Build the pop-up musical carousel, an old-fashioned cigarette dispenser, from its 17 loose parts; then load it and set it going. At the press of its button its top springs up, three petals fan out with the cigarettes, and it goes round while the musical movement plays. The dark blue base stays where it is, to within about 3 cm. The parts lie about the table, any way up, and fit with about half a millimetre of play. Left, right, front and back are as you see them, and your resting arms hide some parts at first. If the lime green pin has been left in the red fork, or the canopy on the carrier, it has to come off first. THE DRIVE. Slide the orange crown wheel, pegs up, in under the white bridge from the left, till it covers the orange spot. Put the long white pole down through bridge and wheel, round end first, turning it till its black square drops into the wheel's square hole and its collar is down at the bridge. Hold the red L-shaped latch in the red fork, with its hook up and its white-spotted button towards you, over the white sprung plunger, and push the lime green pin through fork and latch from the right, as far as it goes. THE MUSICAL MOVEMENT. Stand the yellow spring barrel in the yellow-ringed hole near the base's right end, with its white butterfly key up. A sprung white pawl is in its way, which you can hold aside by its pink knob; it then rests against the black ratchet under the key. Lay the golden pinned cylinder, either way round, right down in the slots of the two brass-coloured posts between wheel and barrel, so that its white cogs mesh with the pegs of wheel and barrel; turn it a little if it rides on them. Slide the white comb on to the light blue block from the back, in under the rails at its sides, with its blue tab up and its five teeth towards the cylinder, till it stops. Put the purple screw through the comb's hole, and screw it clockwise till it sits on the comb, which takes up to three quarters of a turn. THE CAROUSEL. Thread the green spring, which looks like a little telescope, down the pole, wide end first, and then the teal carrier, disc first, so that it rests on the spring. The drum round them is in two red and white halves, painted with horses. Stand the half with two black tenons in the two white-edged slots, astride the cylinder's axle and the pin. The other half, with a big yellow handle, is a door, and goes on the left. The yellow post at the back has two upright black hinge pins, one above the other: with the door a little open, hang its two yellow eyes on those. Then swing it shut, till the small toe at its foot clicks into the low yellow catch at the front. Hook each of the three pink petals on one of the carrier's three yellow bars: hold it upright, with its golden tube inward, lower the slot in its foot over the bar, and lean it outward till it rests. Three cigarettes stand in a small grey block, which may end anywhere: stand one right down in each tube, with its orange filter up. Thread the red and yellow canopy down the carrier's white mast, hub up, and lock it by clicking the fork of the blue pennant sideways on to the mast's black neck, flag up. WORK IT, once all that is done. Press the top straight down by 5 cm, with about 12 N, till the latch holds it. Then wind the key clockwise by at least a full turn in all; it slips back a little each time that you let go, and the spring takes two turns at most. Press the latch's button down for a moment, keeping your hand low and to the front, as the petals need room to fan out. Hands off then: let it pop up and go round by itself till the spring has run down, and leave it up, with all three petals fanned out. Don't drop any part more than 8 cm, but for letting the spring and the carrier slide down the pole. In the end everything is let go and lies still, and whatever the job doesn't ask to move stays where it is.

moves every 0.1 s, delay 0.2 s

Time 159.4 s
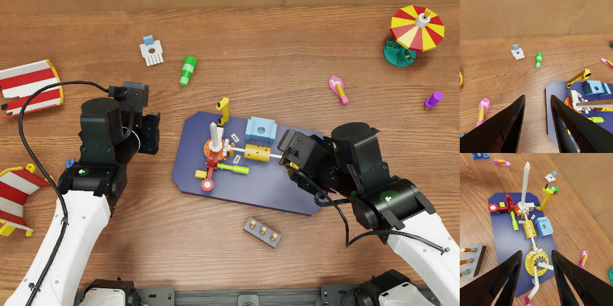C571 R533678310452568555548468581044 L461681334518564574598496480039

R507478482498503518500 L492507543502489503500
R503480486499502515500 L493506530501490503500
R501481484499501515500 L494506530501490503507
R502482482498501516500 L493504535502489503507
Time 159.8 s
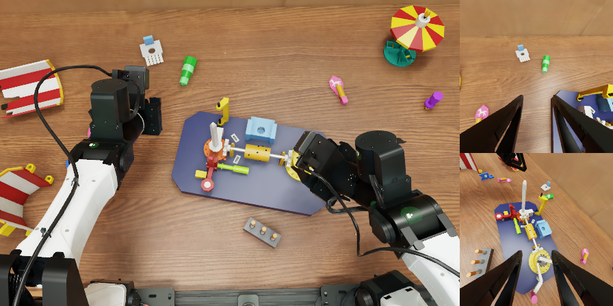C571 R536673307446561558555474579044 L460686345512566574599496487045

R504479479499502518500 L493507543502488503500
R501481484499500515500 L494505530502490503500
R500483481499500515500 L493505530502490503506
R501484479499499516500 L493505535503489504506
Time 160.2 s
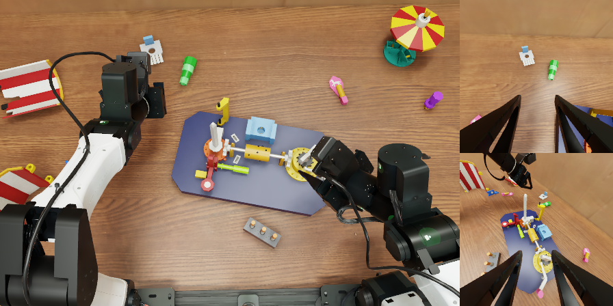C571 R538667303441553561561480577044 L459691355506567574600497494051

R503480475500500518500 L493508543503488504500
R500483481500499514500 L494507530502490504500
R497485478500498514500 L494506530503490504500
R498486475500498516500 L494505535504490504500
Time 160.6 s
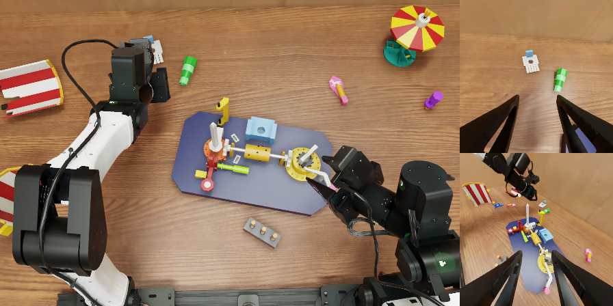C571 R540662297436543563565486575044 L458695366500568573600499502057

R500485472500498518500 L494509542504489504500
R498486478500497514500 L495508530503490504500
R495492485498496510500 L494508529503490504500
R495497491497496506500 L494506534504489504500
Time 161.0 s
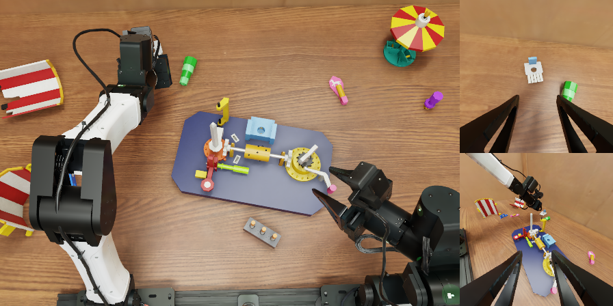C571 R541658291431532565567491574044 L456700377494568573600500509057

R497498494498498504500 L494508539504489504500
R497498495499499503500 L495509527502490504500
R498498496499499503500 L494510521501492503500
R499499497 L494508519502493503500
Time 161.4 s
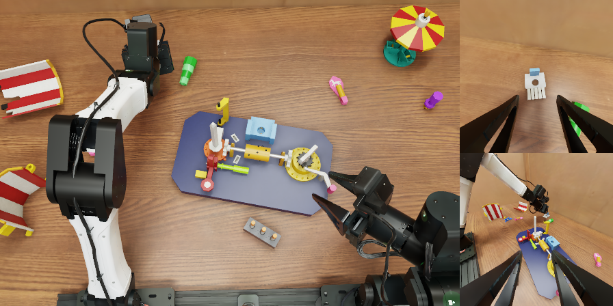C571 R540658290429531564566495575044 L455704388488566574599501516057

R499499498 L494507519502494503500
L493508515501494503500
L493507512501495503500
L493505510502495503500
